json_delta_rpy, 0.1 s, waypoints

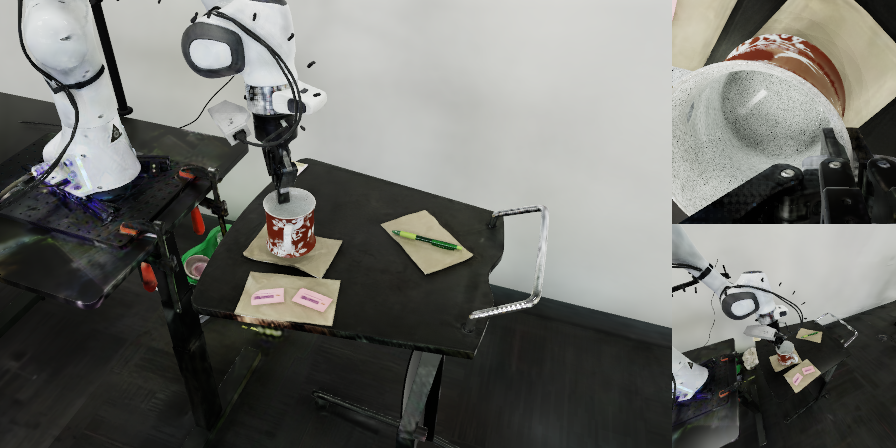R 456 -47 105, 9 -12 -99, -68 72 -15, 6. Camera 837 -791 705, -27 73 -63, 94 35 0

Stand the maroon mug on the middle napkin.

{"arm": {"position": {"x": -2.6, "y": 1.2, "z": -20.0}, "rotation": {"roll": 0.9, "pitch": -1.0, "yaw": 2.7}, "grip": 0.00}}
